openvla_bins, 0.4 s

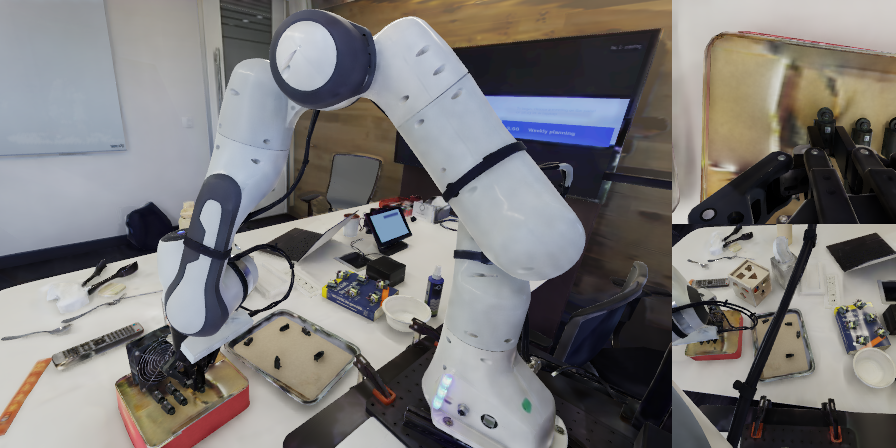R -298 339 700, -5 94 34, -57 25 -78, 15. Camera 664, 6 -94 -35

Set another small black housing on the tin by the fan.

126 130 128 129 128 128 0
